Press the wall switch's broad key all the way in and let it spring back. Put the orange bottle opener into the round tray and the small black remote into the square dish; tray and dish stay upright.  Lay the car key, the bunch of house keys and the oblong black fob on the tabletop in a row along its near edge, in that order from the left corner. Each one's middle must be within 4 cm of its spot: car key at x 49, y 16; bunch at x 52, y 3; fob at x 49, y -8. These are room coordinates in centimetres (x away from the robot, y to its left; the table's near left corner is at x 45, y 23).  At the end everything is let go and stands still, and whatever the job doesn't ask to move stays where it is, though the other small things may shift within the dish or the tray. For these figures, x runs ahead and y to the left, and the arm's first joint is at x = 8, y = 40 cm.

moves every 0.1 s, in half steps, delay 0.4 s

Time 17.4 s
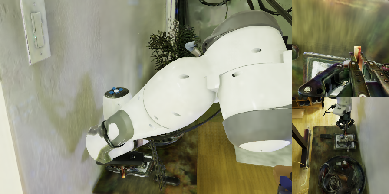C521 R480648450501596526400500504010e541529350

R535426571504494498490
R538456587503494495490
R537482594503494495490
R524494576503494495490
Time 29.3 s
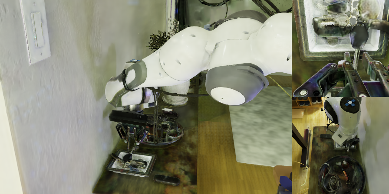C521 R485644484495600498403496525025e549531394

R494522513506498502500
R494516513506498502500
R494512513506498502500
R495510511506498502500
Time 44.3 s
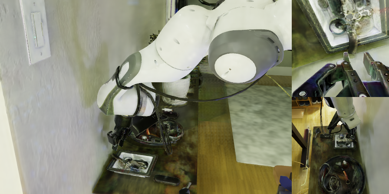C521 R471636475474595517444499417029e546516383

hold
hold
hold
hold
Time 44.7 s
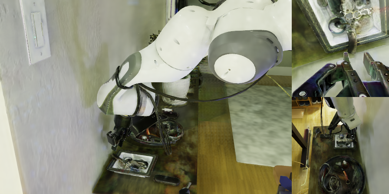C521 R471636475474595516444499417029e546517383

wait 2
R496516502
R491530506
R488536507
R485540509
R485538512
R484532513
R484526513
R485518512
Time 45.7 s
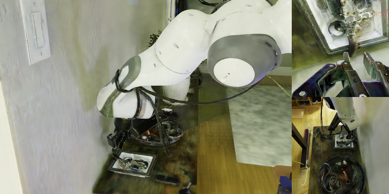C521 R471640474475595516445500416029e546519383

R485516509501504506500
R485516509501504506500
R486518510501504506500
R486516510501504506500
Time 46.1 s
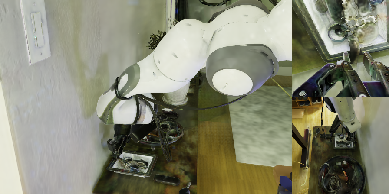C521 R471644474476596516446501416029e545523384

R487512513501504506500
R487508513501504506500
R485504512501504506500
R486502510501506506500
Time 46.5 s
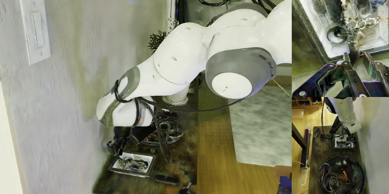C521 R471646474476596516447501415029e545525384

R487502508501506506500
R490502508501504506500
R494502506
R495502504
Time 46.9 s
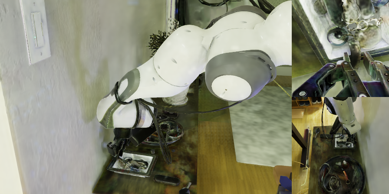C521 R471647475476596516447501415029e545526385

hold
hold
hold
hold
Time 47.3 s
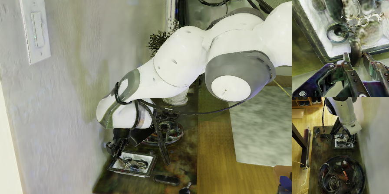C521 R469648476475595517445500416029e546527386

hold
hold
R501500498500500500471
R501500498500500500471
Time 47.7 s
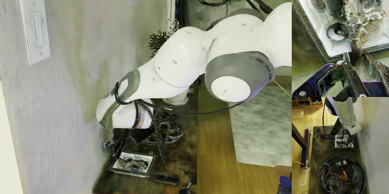C521 R469648476474595517445500416029e546527386

R503500499501500498473
R504500498501500498481
R504500498501500498481
R504500498501500498481
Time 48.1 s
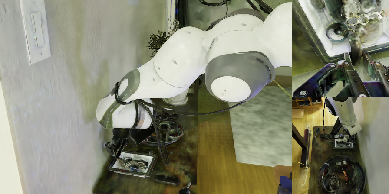C521 R469648476474595517445499417023e546527386

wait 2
R504500498
R504500498
R509484497
R513468494
R520438494498502499490
R523410494498506499490
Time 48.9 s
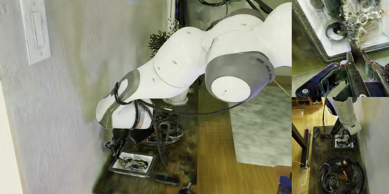C521 R469647476474595517445500417018e546527386

R550408497496512499490
R574420496494518501490
R593442494493520500490
R604462494493520500490
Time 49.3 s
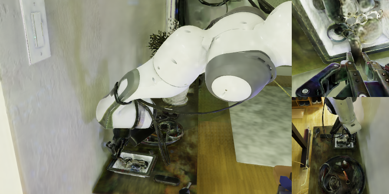C521 R470645476475595518445501417018e545525385

R607474494494520498490
R606478496496520499490
R579478492494514501490
R577478493496512502490
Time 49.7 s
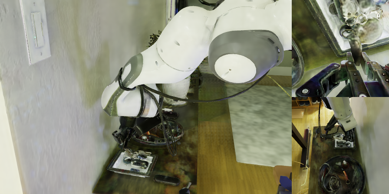C521 R478637478476595520438501422018e546515382

R580476495496512502490
R588476498496514502490
R595476501496516502490
R597476502496516502490
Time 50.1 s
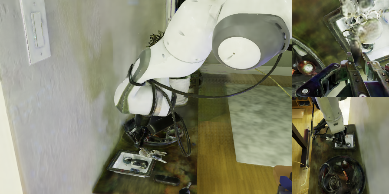C521 R493637479480596522430502429018e548509381

R582476499495514504490
R575494499497514505490
R565506500497514505490
R548510500497510505490
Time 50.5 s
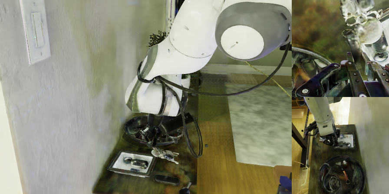C521 R506637480484596523423502436018e549505381

R527522499497506505490
R507526500496504507490
R496530502498502506490
R494528506
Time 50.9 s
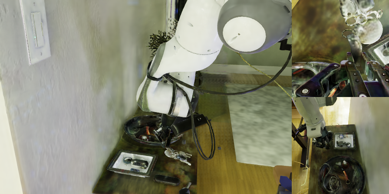C521 R519638481487596524418503444018e551503382

R489526509
R485524512
R483520515501498506490
R483520515501498506490
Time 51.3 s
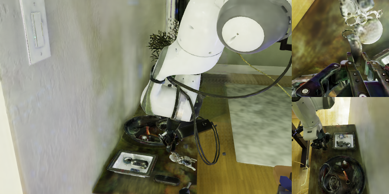C521 R523642479488597523415502447018e551504384

R483518515500496507490
R483518515500496507490
R483512515500496507490
R483506518501496506490
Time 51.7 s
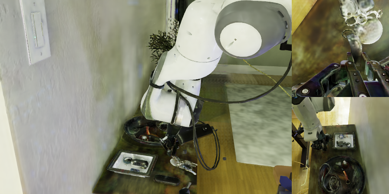C521 R524646479488597523415502448018e550506385

R483500515501496506490
R481498514501496506490
R482498512499496504490
R484498513
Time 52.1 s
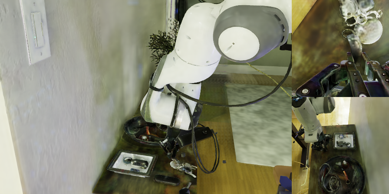C521 R524649479488597523415502447018e550508386

R488498511
R492500509
R495500504
hold
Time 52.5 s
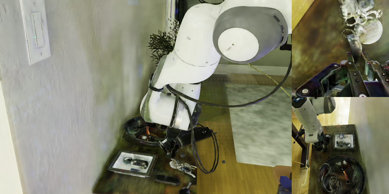C521 R523649479487596523415501447018e550509387

R498502496
R499502494
R501500496
hold
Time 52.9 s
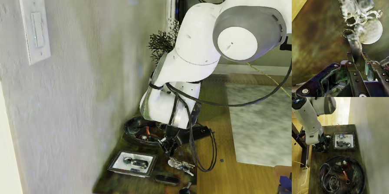C521 R521648481485596523416500446018e551509388

hold
hold
hold
hold
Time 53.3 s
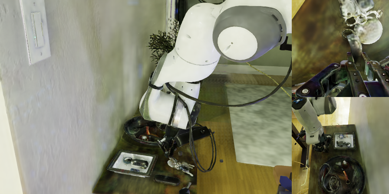C521 R521649481485596523416500446018e551509388

R502500497500500500514
R502500497500500500511
R502500497500500500511
hold
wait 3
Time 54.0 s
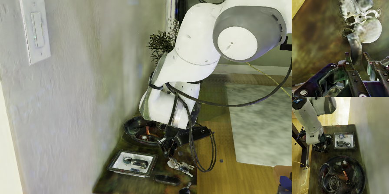C521 R521649481485596523416500446027e551509388

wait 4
R499472502
R499448502500498500500
R483434493496484495515
R468430484491470492515
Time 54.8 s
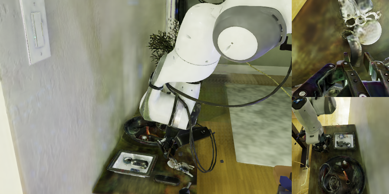C521 R521649480485596523416500446029e550509388

R450446474487460487513
R440466470487456484500
R435484472488456482500
R430496475488454482500
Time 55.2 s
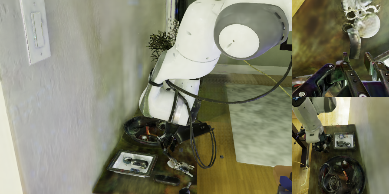C521 R520644481485596523418501442036e551507386

R428500482490454482500
R430504490492452480500
R454508501495466485500
R456512505495468485500
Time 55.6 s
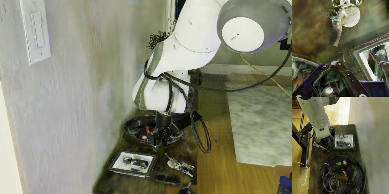C521 R510638476486598513434501425044e551503383

R462514506498470484500
R461512505497470483500
R472512510499478487500
R476510511499480487500
